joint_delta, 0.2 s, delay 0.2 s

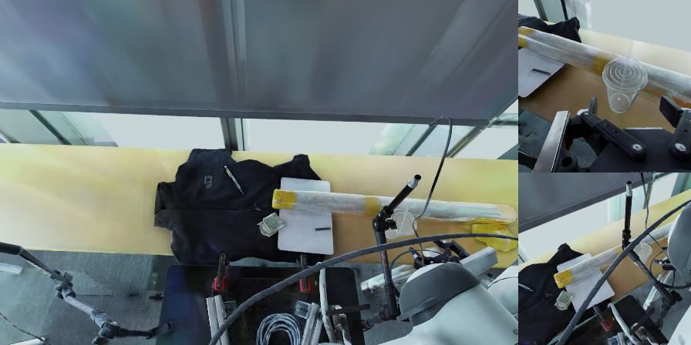R joints -60 52 -9 -96 77 108 34, 425 -487 139, 78 38 -50, 44 -90 1, 87. Camera 145 13 1029, 50 3 -87, 6 -100 0

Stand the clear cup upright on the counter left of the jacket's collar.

R452576524542546465465500
